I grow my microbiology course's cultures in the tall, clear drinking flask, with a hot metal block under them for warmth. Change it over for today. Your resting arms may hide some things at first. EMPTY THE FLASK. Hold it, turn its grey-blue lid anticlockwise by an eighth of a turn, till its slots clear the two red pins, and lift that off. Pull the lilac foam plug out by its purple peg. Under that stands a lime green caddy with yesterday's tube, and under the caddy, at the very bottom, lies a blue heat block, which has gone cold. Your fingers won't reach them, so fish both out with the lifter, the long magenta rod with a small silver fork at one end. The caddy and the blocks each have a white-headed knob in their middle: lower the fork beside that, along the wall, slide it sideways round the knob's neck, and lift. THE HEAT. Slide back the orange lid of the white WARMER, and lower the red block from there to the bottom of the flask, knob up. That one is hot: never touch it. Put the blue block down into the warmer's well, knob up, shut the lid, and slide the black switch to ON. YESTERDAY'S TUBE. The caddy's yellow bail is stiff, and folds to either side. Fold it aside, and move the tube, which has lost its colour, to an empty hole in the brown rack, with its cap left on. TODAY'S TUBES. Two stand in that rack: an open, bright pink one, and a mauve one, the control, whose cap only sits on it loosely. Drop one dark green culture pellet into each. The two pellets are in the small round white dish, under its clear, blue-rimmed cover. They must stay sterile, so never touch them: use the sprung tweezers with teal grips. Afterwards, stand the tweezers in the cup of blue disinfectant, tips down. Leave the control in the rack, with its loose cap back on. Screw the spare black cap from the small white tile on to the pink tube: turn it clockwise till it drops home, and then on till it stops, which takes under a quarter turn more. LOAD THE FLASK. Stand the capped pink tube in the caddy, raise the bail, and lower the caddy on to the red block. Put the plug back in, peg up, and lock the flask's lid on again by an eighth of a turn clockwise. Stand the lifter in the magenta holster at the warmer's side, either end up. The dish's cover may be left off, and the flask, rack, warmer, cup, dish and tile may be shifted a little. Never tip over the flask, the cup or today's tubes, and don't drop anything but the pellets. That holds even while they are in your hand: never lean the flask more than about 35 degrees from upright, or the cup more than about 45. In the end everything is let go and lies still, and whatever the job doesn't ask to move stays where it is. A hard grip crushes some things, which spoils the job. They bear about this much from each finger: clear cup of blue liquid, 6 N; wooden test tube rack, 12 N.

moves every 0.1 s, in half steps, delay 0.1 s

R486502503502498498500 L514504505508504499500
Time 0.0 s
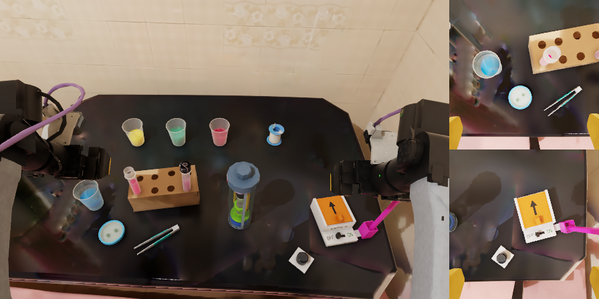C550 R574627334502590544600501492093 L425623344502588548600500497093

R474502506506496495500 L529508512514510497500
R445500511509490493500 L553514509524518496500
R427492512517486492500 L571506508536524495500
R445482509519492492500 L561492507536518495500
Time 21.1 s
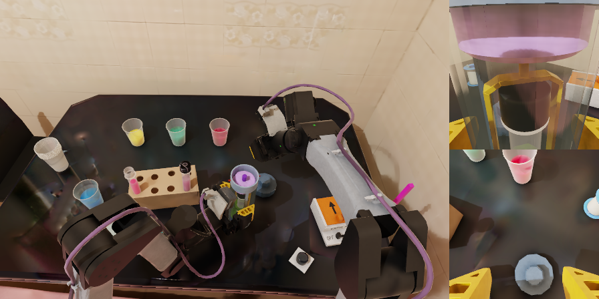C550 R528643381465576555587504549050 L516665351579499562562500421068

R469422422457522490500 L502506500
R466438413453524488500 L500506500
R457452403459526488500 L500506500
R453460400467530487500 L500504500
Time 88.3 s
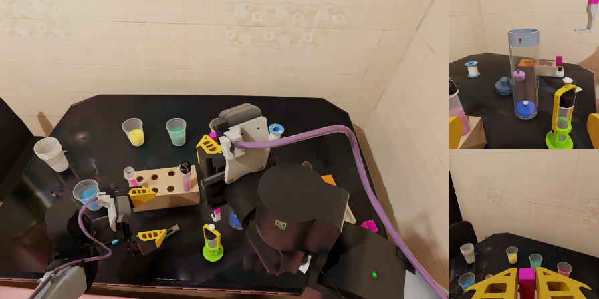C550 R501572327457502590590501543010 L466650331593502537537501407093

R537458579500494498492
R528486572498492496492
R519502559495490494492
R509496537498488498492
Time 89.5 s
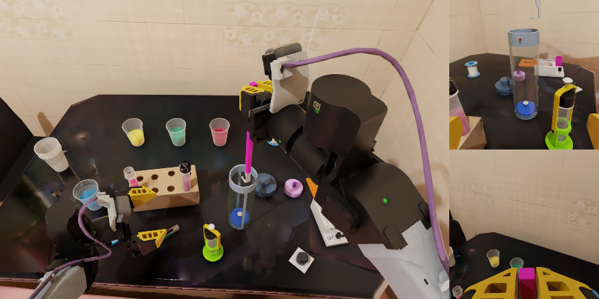C550 R513574348455508589589500545010 L466650331593502537537501407093

R507488511508498505492
R509484509508498505492
R510476505511500507492
R508472503513500507492
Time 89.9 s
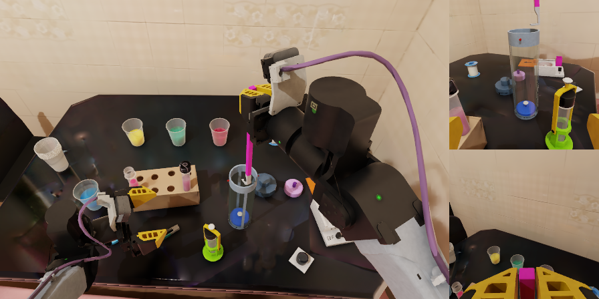C550 R513577350455510589589500546010 L466650331593502537537501407093

R506470501513500507492
R508466499513500507492
R508464499513500507492
R508464499513500507492
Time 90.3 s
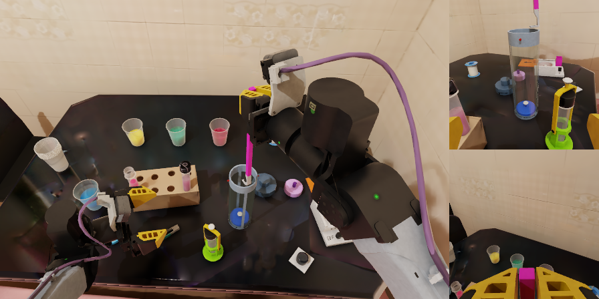C550 R513577350454510588589500546010 L466650331593502537537501407093

R508468499511500507492
R506474497508500505492
R504482496506500503492
R504486496
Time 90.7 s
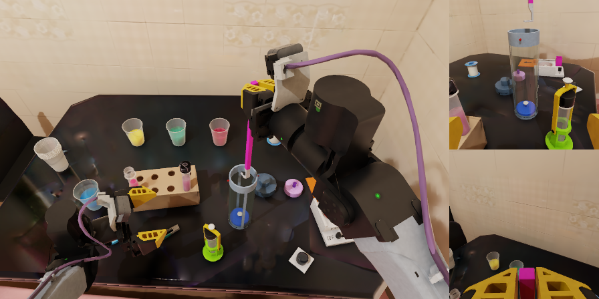C550 R514574351454505589589500546010 L466650331593502537537501407093

R504492496
R502496498
hold
hold
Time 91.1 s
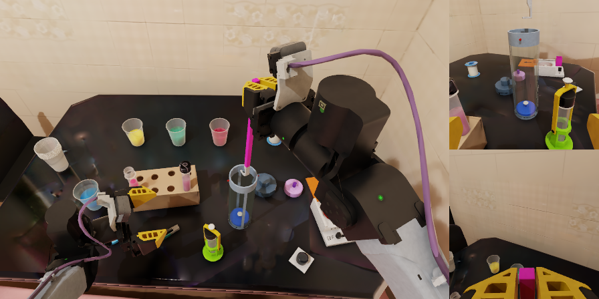C550 R514573350454503589589500546010 L466650331593502537537501407093

hold
R500510500502500502492
R500520500
R500550502504500502492
R498576504
R497568506
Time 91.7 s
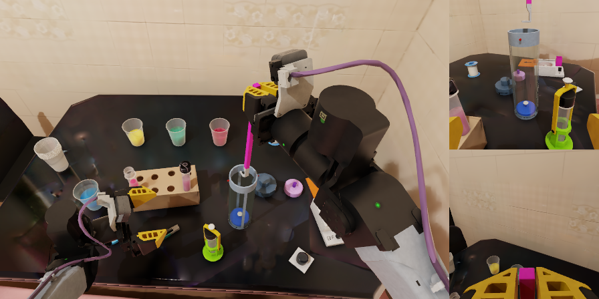C550 R514579349454502589589500546010 L466650331593502537537501407093

R497564508
R497562508
R499580506
R497586506
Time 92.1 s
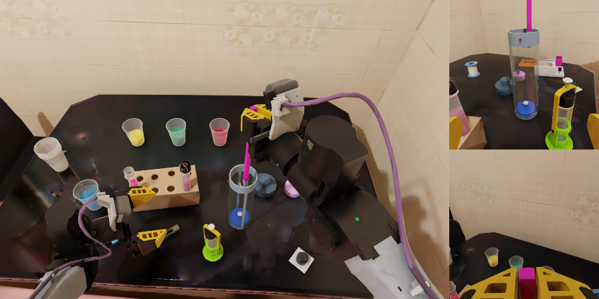C550 R514591350454503589589500546010 L466650331593502537537501407093

R497586506
R497582506502500502492
R498550504
R500548502
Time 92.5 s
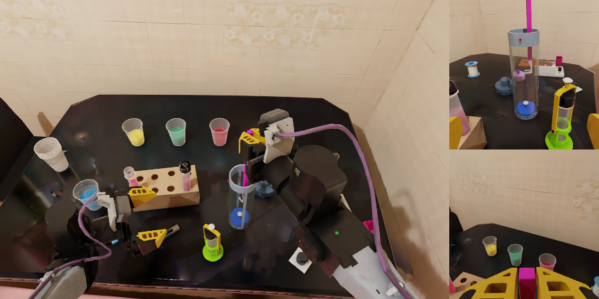C550 R514606351454505589589500546010 L466650331593502537537501407093

R502550498
R502558498500500500492
R502556498
R502544498
